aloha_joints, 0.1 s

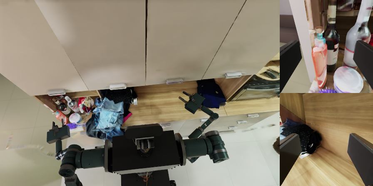R joints -96 101 145 -118 92 101 -75, 438 -359 303, 71 70 -1, 70 -71 0, 56. L joints 118 90 -112 -121 -31 13 21, 346 653 229, 96 25 -14, 25 -97 0, 62. Camera -135 19 1393, 50 -3 -86, -10 -99 -2
[2.060, 1.569, -1.958, -2.104, -0.545, 0.224, 0.369, 0.78, -1.683, 1.760, 2.537, -2.055, 1.603, 1.757, -1.305, 0.70]

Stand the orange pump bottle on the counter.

[2.028, 1.588, -1.967, -2.089, -0.532, 0.226, 0.386, 0.78, -1.683, 1.760, 2.538, -2.055, 1.603, 1.757, -1.305, 0.70]
